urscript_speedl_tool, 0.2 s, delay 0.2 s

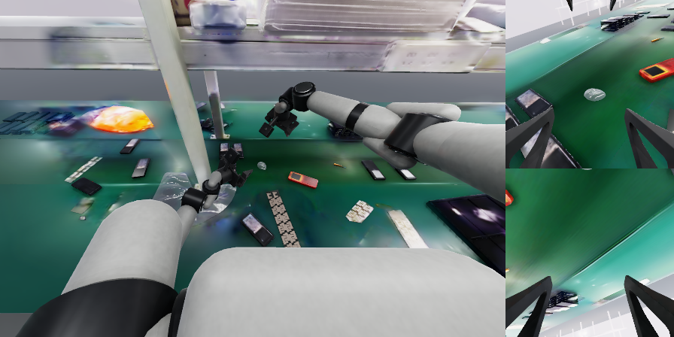R 126 384 606, 13 92 37, -71 -17 69, 80. L -35 467 465, 64 25 72, 70 18 -69, 80. Base. Camera 566, 0 72 69, 100 -1 0

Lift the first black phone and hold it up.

speedl(in_tool([0.146, -0.063, 0.025, 0.00, 0.06, -0.93]), a=5) # right
rq_move(24) # right
speedl(in_tool([0.000, 0.000, 0.000, 0.00, 0.00, 0.00]), a=5) # left
rq_move(24) # left
set_base([0.002, 0.001, 0.00])
